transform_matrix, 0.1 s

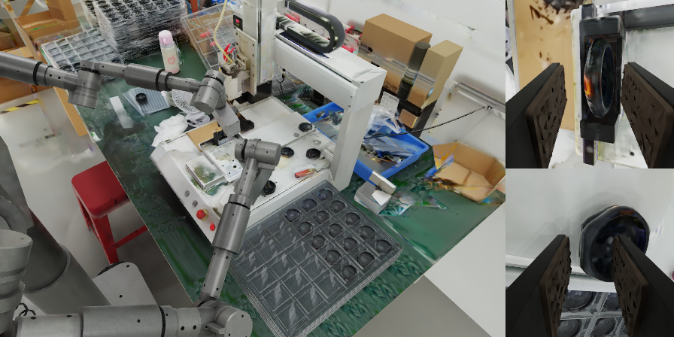R 600 -196 178, 37 15 -92, 85 34 40, 24. L 619 54 243, 24 33 -91, -1 -94 -34, 32. Camera 176 -721 1007, 40 55 -74, 81 -59 0
right matrix: -0.373 0.853 0.366 0.600 0.928 0.340 0.153 -0.196 0.006 0.397 -0.918 0.178; gripper: 0.024
left matrix: 0.970 -0.010 0.244 0.619 -0.092 -0.941 0.326 0.054 0.226 -0.339 -0.913 0.243; gripper: 0.032

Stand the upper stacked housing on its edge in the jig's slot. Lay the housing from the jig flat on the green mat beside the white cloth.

right matrix: -0.370 0.856 0.362 0.600 0.929 0.339 0.148 -0.195 0.004 0.391 -0.920 0.176; gripper: 0.023
left matrix: 0.971 0.000 0.239 0.618 -0.081 -0.941 0.328 0.054 0.225 -0.338 -0.914 0.241; gripper: 0.030
